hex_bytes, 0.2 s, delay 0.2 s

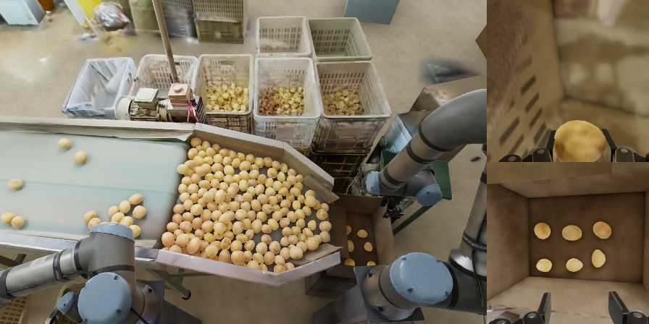R 570 1122 497, -10 97 -20, 12 21 97, 58. L -605 1450 42, 39 84 -38, 1 40 91, 46. Camera 950, -2 83 56, 100 3 0

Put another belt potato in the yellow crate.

80080080080080080057784B8528B1800800800EEA
